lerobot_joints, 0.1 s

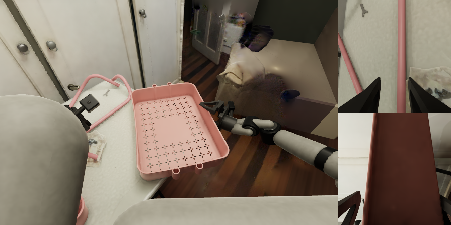R joints -16 44 -36 -88 117 31 -26, 543 -73 43, 56 83 -4, -2 -3 -100, 89. L joints -26 95 -49 -124 39 17 8, 473 366 85, 72 0 -70, -51 -68 -52, 35. Torso joints 484. Base. Camera 65 58 530, 71 0 -71, -1 -100 -2
{"right_j1.pos": -15.6, "right_j2.pos": 43.9, "right_j3.pos": -36.0, "right_j4.pos": -87.7, "right_j5.pos": 117.3, "right_j6.pos": 31.3, "right_j7.pos": -25.9, "right_grip.pos": 99, "left_j1.pos": -25.9, "left_j2.pos": 95.2, "left_j3.pos": -48.9, "left_j4.pos": -124.0, "left_j5.pos": 39.0, "left_j6.pos": 17.3, "left_j7.pos": 8.5, "left_grip.pos": 39, "t1.pos": 483.6, "forward.pos": 0.0, "left.pos": 0.0, "turn_left.pos": 0.0}

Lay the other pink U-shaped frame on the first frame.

{"right_j1.pos": -15.7, "right_j2.pos": 43.9, "right_j3.pos": -36.0, "right_j4.pos": -87.7, "right_j5.pos": 116.9, "right_j6.pos": 31.3, "right_j7.pos": -25.8, "right_grip.pos": 100, "left_j1.pos": -26.0, "left_j2.pos": 95.2, "left_j3.pos": -48.9, "left_j4.pos": -124.0, "left_j5.pos": 39.1, "left_j6.pos": 17.0, "left_j7.pos": 8.5, "left_grip.pos": 40, "t1.pos": 483.6, "forward.pos": 0.0, "left.pos": 0.0, "turn_left.pos": 0.0}
